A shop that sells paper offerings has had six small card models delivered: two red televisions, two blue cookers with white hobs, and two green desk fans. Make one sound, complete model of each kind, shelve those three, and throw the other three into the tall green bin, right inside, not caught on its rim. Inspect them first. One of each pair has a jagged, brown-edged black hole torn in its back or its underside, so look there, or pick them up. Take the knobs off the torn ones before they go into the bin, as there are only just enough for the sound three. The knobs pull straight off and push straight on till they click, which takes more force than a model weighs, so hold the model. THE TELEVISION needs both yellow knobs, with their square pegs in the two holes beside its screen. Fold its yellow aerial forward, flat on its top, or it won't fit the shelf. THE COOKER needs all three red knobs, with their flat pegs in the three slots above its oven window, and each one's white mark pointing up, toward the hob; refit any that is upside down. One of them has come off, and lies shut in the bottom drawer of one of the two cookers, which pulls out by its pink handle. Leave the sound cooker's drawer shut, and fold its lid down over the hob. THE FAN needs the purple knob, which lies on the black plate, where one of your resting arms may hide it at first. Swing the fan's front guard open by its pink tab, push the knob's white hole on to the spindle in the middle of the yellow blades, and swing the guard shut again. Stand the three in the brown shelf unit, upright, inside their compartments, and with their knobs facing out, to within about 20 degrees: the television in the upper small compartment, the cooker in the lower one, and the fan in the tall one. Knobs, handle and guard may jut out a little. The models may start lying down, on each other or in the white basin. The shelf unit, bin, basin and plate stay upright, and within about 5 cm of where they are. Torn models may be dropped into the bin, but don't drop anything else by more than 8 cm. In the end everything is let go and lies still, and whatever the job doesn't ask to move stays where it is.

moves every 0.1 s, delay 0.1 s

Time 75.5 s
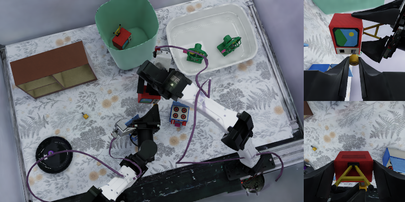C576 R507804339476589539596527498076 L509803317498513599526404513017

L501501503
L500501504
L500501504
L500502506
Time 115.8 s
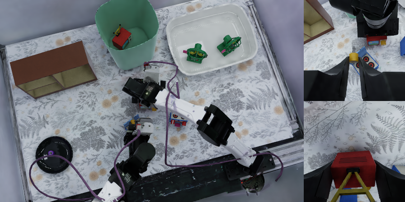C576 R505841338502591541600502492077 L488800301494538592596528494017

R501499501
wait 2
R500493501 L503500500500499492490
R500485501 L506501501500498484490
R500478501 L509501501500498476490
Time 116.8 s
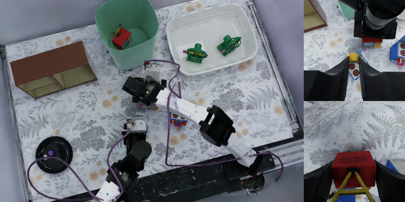C576 R506835337502591541600501492077 L489800303498539592600507499017

R486444501498501519490 L515504498500501475490
R489445499497501520490 L514505497500501475490
R493448500496501520490 L515503498500502476490
R496448503496502520490 L515502498500502475490
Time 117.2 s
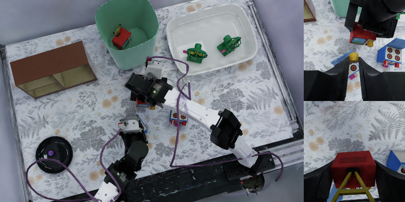C576 R503820336488591540598516492077 L492801303503539592599487502017

R499450503495502520490 L514502498501502475490
R499454502495501519490 L514501498501502476490
R498470502495501514490 L513501497501502481490
R497485502496500509490 L514499499501502478490
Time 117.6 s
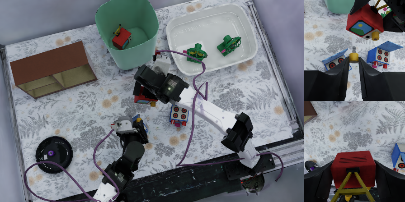C576 R503804335472588539594534490077 L494802303509538592595469503017

R495498503497500504490 L515500499501502475490
R495504504497500502490 L515502499501501470490
R496504506 L517501499501501468490
R495504507 L518499500502502466490
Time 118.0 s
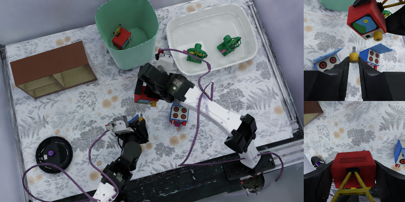C576 R503801334469587537592537489077 L496803304514536592587452506017

R495504508 L519496501503502465490
R495503508 L518496501503502465490
R495504506 L519496501503502465490
R496506503 L518496501503502466490
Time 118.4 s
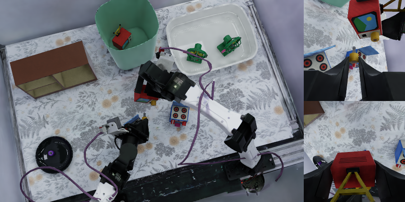C576 R503800336467587537591539488077 L499804305522529593567426507017

R497505501 L517497501503502466490
R498502501 L514496505503503474490
R498500501 L512494508503503481490
R498499501 L510492507503504488490
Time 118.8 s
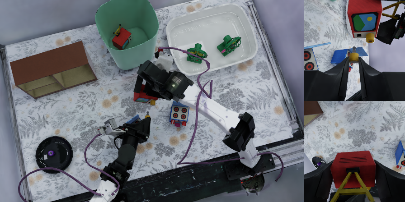C576 R503802336468588536592538488077 L502805306525524594550414509017

R498499501 L509492505502504492490
L508492505502505494490
L508493507502504495490
L508492506502504496490
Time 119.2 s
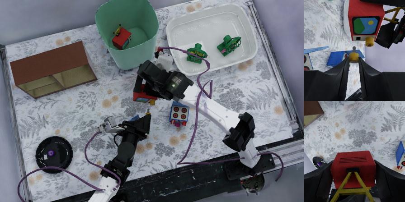C576 R502802336468587536592539488077 L502806309525523594546412509017

L510489506503504496490
L510486506504505496490
L509486505504504496490
L508488503503504496490
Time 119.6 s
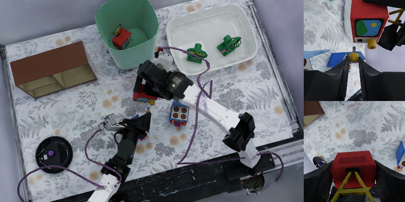C576 R502802336468587536591539488077 L502806311526524594546412510017

L508488501503504496490
L508488501503504496490
L508488501503504496490
L508488501503504496490
L507489500503504497490
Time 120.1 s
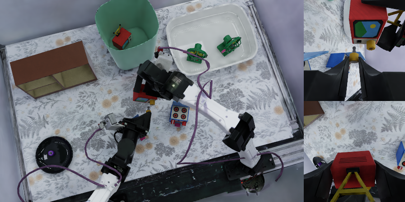C576 R502802336468587536591539488077 L503806311527523594545411509017

L505493500502503498490
L503497500
hold
hold
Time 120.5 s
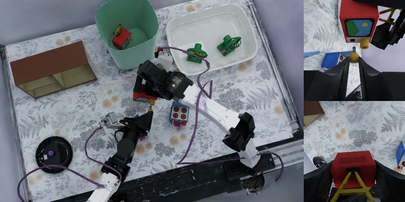C576 R502802336468587536591539488077 L504803311530520593543410505017

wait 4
L497502496500497499490
L496503493500496498490
L496504492500496498490
L497504492500497499490
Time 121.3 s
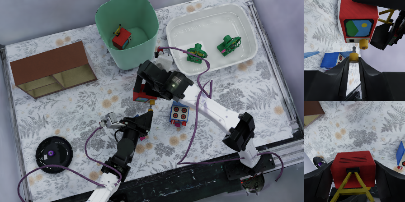C576 R502802336468587536591539488077 L504803311530519594542409506017

L497506492
L498506492
L498507492
L498507495
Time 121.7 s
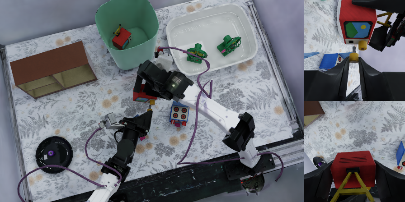C576 R502802336468587536591539488077 L504802311528519594541409506017

L499507499
L499504503
L500504506
L500506508
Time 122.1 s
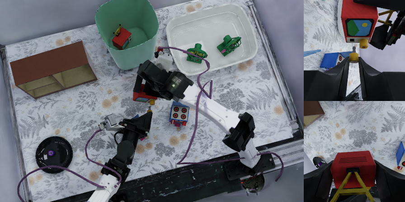C576 R502802336468587536591539488077 L503803311528518594540409506017

L500505509
L500502507
L500498506
L500496505
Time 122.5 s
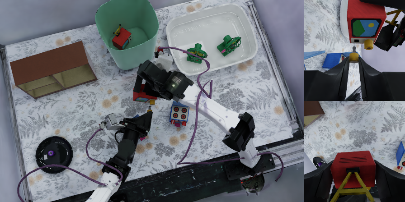C576 R502802336468587536591539488077 L504805311527520594541409507017

L500496505
L500497505
L500497505
L501496504
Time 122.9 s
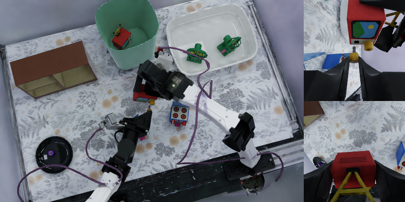C576 R502802336468587536591539488077 L503805312527520594541409508017

L501497502
L501498500
hold
hold
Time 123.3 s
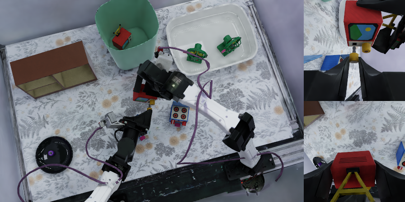C576 R502802336468587536591539488077 L503804313527519594541409507017

hold
L500501501
hold
L500501503
L500501504
L501500504
L501500504
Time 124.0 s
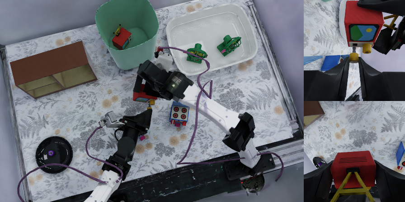C576 R502802336468587536591539488077 L503805314527520594541409507017

L501499503
L501500503
L500500503
L500499503
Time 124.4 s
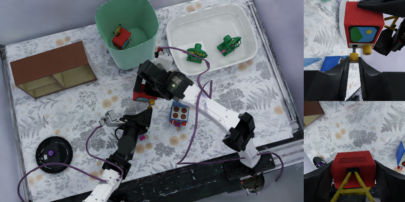C576 R502802336468587536591539488077 L504805314527520594541409507017

L500499503
L500499503
L501500504
L500501504
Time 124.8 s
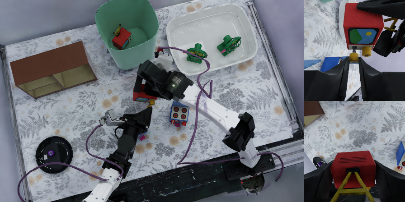C576 R502802336468587536591539488077 L503804315527520594541409507017

L501500505
L500500506
L500501508
L500501509
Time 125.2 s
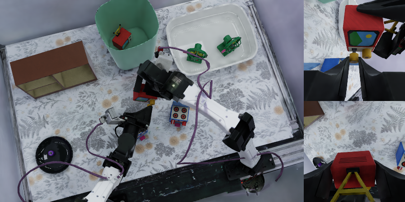C576 R502802337468587537592539488077 L504804317527520594541409507017

L500501509
R499500498 L500501509
R498500496 L500501510
R498500496 L499501511
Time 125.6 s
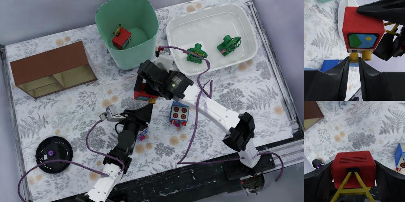C576 R503802338470587539592538488077 L504805319529520594540409507017

R498500495 L498501511
R498500495 L498501508
R498500495 L498501505
R498500494 L498501504
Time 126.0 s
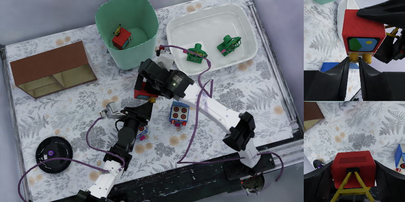C576 R504802339469587539592538487077 L505805321529519594540409506017

R498500494 L498501503
R498500494 L498501503
R498500494 L498501503
R498500494 L498501503
R498500494 L498501503
R498500494 L499501501
R498500494 L500501499500500500490
R498500494 L499501499500500500514
R498500494 L500501499500500500512
R498500494 L499501499500500500511
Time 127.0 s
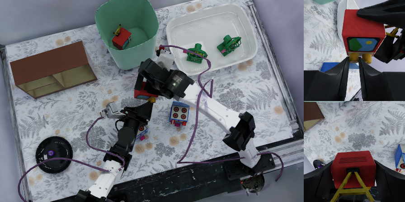C576 R503802338468587538591539488077 L504805321529520594541409506023

R502501500
R502500500
R502500500
R502500500
R502501500 L500498492
R502500500 L500498485
R502501500 L500497480
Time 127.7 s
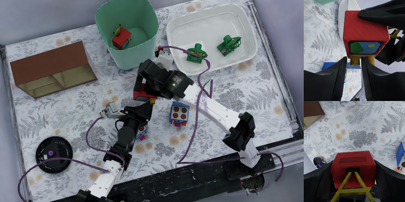C576 R502802337467587536591539488077 L504805321529520594541409507028

R503500502 L500497477
R505500506 L501497479
R506500510503503499490 L502498481
R506499511503503499490 L503499483
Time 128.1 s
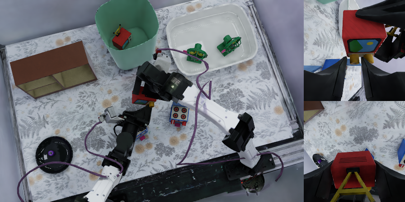C576 R501802334466588534591539489077 L503805317528519594541409506028

R505499510503502499490 L503500483
R504499509503502499490 L503501483
R503499508503502500490 L503501483
R502499506 L502504486
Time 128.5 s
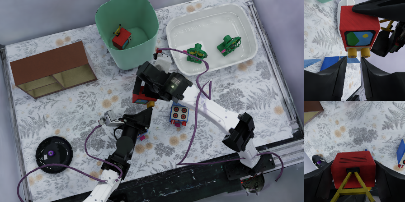C576 R502802335468588535592538489077 L503802314529517594540409504028

R501498505 L500511489496500501500
R499495504 L500516492494499501500
R498494503 L500516492494499501500
R498494501 L500516492494500501500
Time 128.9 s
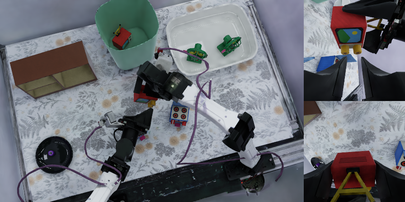C576 R503803336469588536592537488077 L504800313529514595539408502028

R498495500 L500516492494500502500
R499496499 L499515493495500502500
R500496499 L499512494496500501500
R500497499 L499507497
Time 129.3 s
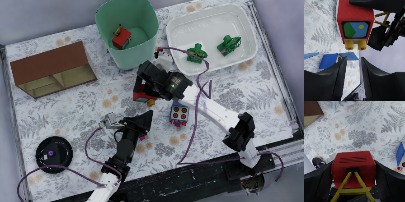C576 R502803336468587537592538488077 L504803311529518594540409505028

R500498499 L499503499
hold
L500498501
L500498501
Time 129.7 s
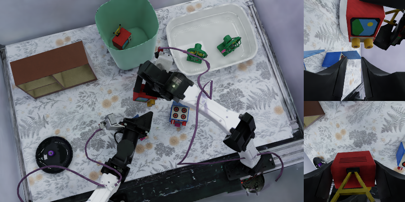C576 R502802336467587537591539489077 L503805311529520594540409507028

L500498501
L501498501
L501497501
L501498500
L500498501
L500498501
L500498501
L501498500
L501498500
L501498500
L501498501
L500498501
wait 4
R503510496500502496490 L502496494500501505500
R505520493500505492490 L503492488501501509500
R505520493500505492490 L504486484502502516500
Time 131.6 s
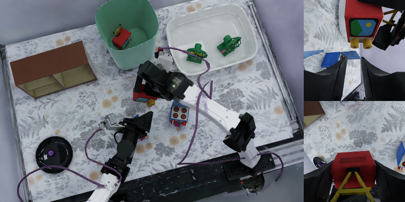C576 R502802336468587537591539488077 L504804310529519594541409506028

R505516495500504493490 L503482484502502521500
R502512495500503495490 L500484490502501526540
R502511496500502495490 L497488495501501529540
R503511496500502496490 L493497499501500532540
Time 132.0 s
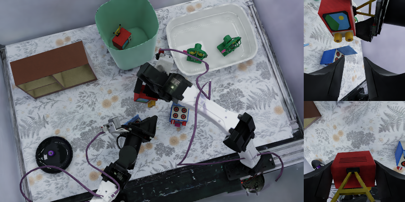C576 R503804336471588538592537485077 L507796305531517594553415498052

R502511495500501495490 L491502501501500533526
R502511495499501496490 L489505502502500533522
R501506498 L489504502503500532511
R501505500 L489504502504500532500
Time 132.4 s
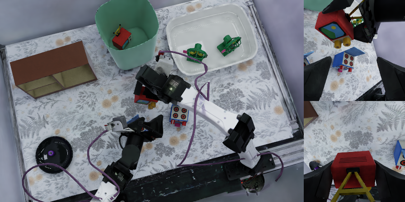C576 R504805335474588539593534485077 L505795306527520594573432493092

R501505502 L490504502505500532500
R501505501 L490505501505500531500
R500505501 L490506501505499531500
R500504501 L490508502505498531500
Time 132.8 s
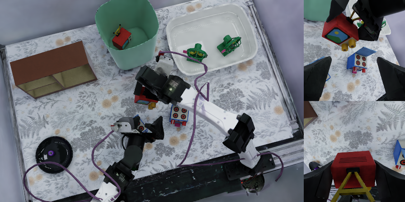C576 R504805335474588539593534484077 L503795305524521595588454488092

R500504501 L490510502505498531500
R500503500 L491511503505497531500
L490511504505497531500
L491514506505497530500
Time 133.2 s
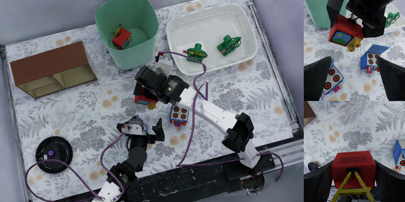C576 R504807335475589538593533484077 L502798305519521596597479485092

L490516507505496530500
L490518508505496529500
L491519507505496527500
L492515507504497523500
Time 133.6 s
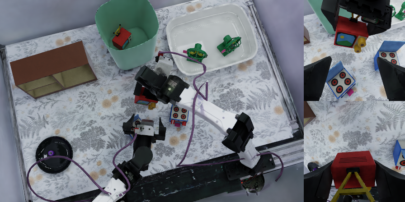C576 R504807335475589538593533484077 L501802308512519597599509486092

R499498500 L492512507504497519500
R499498500 L493509506504497516500
R499498500 L494510505503497515500
R499498500 L494512505502498515500
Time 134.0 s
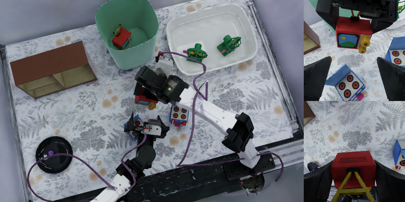C576 R504807334476589538593533484077 L500804310508516598596524488092

R499498500 L495511504502498513500
R499498500 L494509502501498509500
R499498500 L495507500500498506500
R499498500 L495506499500498504500
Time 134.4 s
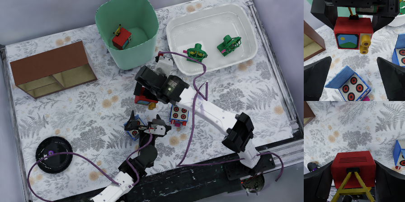C576 R504807334476589538593533484077 L499805311507515599594532489092

R499498500 L496506499499499503500
R499498500 L496507499499499503500
R499498500 L497508499498499503500
R499498500 L498507499
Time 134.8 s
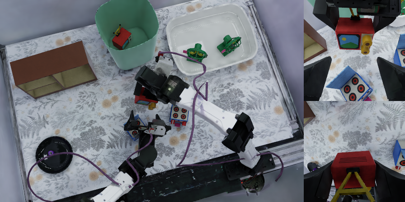C576 R504807334476589538593533484077 L499805311506514599594534490092

R499498500 L499504499
R499498500 L499502499
hold
R499498500
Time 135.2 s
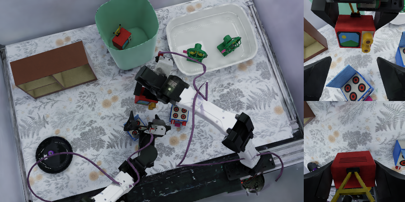C576 R504807334475589538593533484077 L498806311505515599593535490092

hold
R500498501
R500498501
hold
R499498500
R499498500
R499498500
hold
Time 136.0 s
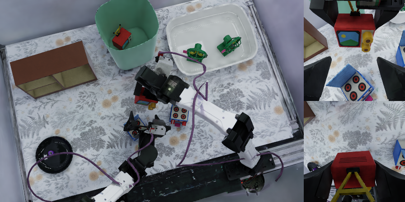C576 R504807334475589538593533484077 L498807311505516599593536490092

hold
hold
hold
hold
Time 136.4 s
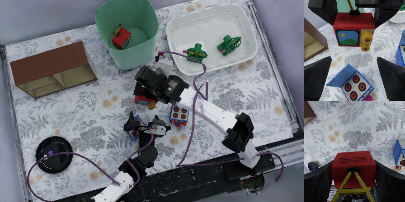C576 R504807335475589538593533484077 L498807311505516599593536490092

hold
L501500511
L501500520501501499500
L503500521
L504497526
L507489526503502497500
L508485527505503496500
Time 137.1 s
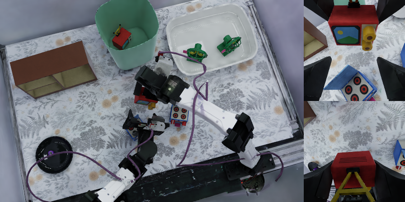C576 R504807335475589538593533484077 L497811314503519598592538489092

L507486523504502496500
L506488520504502496500
L506488519504502497500
L506488520504502497500
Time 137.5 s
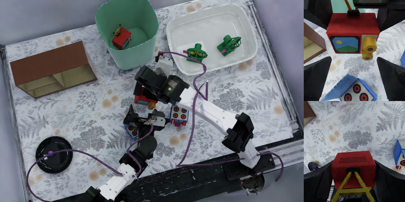C576 R504807335475589538593533484077 L498811318505519598592537488092

L505489520504501497500
L505488519504501497500
L505488518504501497500
L504487516504501497500
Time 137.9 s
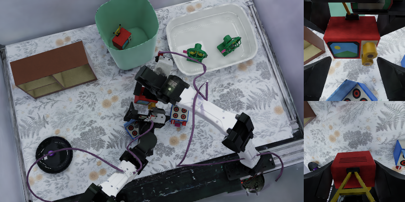C576 R504807335475589538593533484077 L498811321505519598592537488092

L504487514504501497500
L504488513504501497500
L504489512504501497500
L503489512504501497500
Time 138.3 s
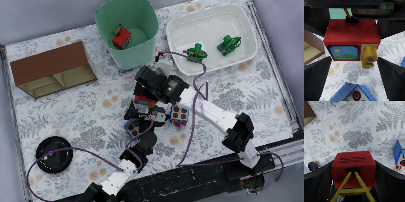C576 R504807335475589538593533484077 L499810322506519598592536487092

L502489510504500497500
L502492506503500498460
L502495502502500499460
L501499501501500500460
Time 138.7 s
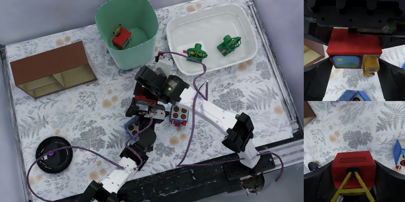C576 R504806335475589538593533484077 L499808325507516599593534488079

L500499500500500500460
L500500500500500500460
L500499500500500500460
hold
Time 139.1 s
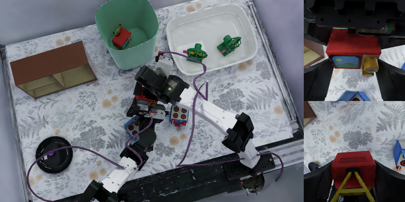C576 R504806335475589538593533484077 L499808325507516599593534488076

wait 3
R500501500500499500516
R500501500500499500516
R500501500500499500515
R500501499
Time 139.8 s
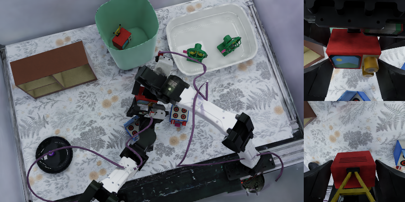C576 R504806335475589538593533484091 L499808325507516599593534488076

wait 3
R502497503
R504494505
R506487510
R508481515
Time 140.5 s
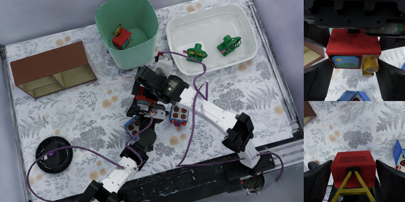C576 R504806334474589538593533485091 L499808325507516599593534488076

R512477520
R515482522
R514490521498501496500 L500503498
R513494520497501495500 L500503498
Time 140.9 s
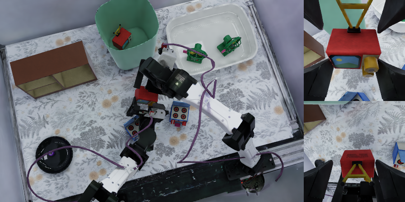C576 R506794340470586541591538486091 L499807325507515599593534489076

R512504512496501494500 L500503498
R511511506496500494500 L500503498
R510515501495500494500 L500503498
R507514501496500495500 L499503498
